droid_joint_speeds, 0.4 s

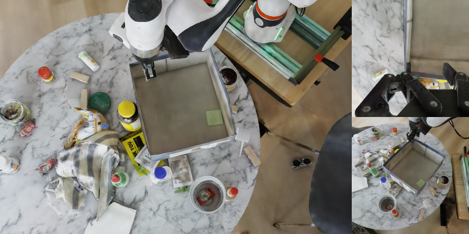R joints -13 -8 1 -126 -7 121 24, 502 -121 292, -1 -10 -99, 53 84 -9, 59. Camera 752 231 1223, -20 -18 -96, -68 74 0

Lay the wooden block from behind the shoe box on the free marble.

[-0.20, 0.58, -0.19, 0.51, 0.15, 0.07, 0.11, 0.50]
